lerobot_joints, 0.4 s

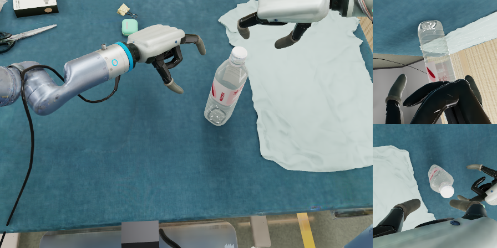R joints 60 -49 -5 -60 -132 77 35, 423 -219 280, 2 11 -99, 23 97 11, 48, tips -3 92 126, -14 134 145, -27 84 109, -35 82 78, -49 87 64. L joints -75 -101 -10 -52 83 41 -32, 461 -102 137, -38 -83 -41, 83 -50 23, 92, tips 29 70 138, 40 149 145, 49 71 97, 49 79 70, 61 81 55. Camera -3 2 722, 49 -13 -86, -8 -99 11
{"right_j1.pos": 60.2, "right_j2.pos": -49.4, "right_j3.pos": -4.8, "right_j4.pos": -60.2, "right_j5.pos": -131.7, "right_j6.pos": 77.4, "right_j7.pos": 34.9, "right_grip.pos": 48, "right_thumb_x.pos": -3.4, "right_thumb_y.pos": 91.7, "right_thumb_z.pos": 125.5, "right_index_x.pos": -13.7, "right_index_y.pos": 133.9, "right_index_z.pos": 144.6, "right_middle_x.pos": -27.2, "right_middle_y.pos": 84.0, "right_middle_z.pos": 108.6, "right_ring_x.pos": -35.4, "right_ring_y.pos": 82.5, "right_ring_z.pos": 77.9, "right_little_x.pos": -49.5, "right_little_y.pos": 86.5, "right_little_z.pos": 64.0, "left_j1.pos": -75.2, "left_j2.pos": -101.3, "left_j3.pos": -10.1, "left_j4.pos": -52.1, "left_j5.pos": 82.9, "left_j6.pos": 40.6, "left_j7.pos": -31.9, "left_grip.pos": 94, "left_thumb_x.pos": 29.1, "left_thumb_y.pos": 69.9, "left_thumb_z.pos": 138.0, "left_index_x.pos": 39.6, "left_index_y.pos": 148.6, "left_index_z.pos": 144.9, "left_middle_x.pos": 48.8, "left_middle_y.pos": 70.7, "left_middle_z.pos": 97.5, "left_ring_x.pos": 49.4, "left_ring_y.pos": 79.3, "left_ring_z.pos": 70.1, "left_little_x.pos": 60.5, "left_little_y.pos": 81.5, "left_little_z.pos": 54.8}

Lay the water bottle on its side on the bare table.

{"right_j1.pos": 65.4, "right_j2.pos": -56.1, "right_j3.pos": -6.1, "right_j4.pos": -48.4, "right_j5.pos": -136.8, "right_j6.pos": 82.7, "right_j7.pos": 39.2, "right_grip.pos": 46, "right_thumb_x.pos": -3.4, "right_thumb_y.pos": 91.7, "right_thumb_z.pos": 125.6, "right_index_x.pos": -13.7, "right_index_y.pos": 133.9, "right_index_z.pos": 144.6, "right_middle_x.pos": -27.2, "right_middle_y.pos": 84.0, "right_middle_z.pos": 108.6, "right_ring_x.pos": -35.4, "right_ring_y.pos": 82.5, "right_ring_z.pos": 77.9, "right_little_x.pos": -49.5, "right_little_y.pos": 86.5, "right_little_z.pos": 64.0, "left_j1.pos": -77.0, "left_j2.pos": -104.7, "left_j3.pos": -8.4, "left_j4.pos": -45.0, "left_j5.pos": 85.7, "left_j6.pos": 38.6, "left_j7.pos": -49.0, "left_grip.pos": 100, "left_thumb_x.pos": 29.0, "left_thumb_y.pos": 70.4, "left_thumb_z.pos": 137.8, "left_index_x.pos": 39.6, "left_index_y.pos": 148.6, "left_index_z.pos": 144.9, "left_middle_x.pos": 48.8, "left_middle_y.pos": 70.7, "left_middle_z.pos": 97.5, "left_ring_x.pos": 49.4, "left_ring_y.pos": 79.3, "left_ring_z.pos": 70.1, "left_little_x.pos": 60.5, "left_little_y.pos": 81.5, "left_little_z.pos": 54.8}
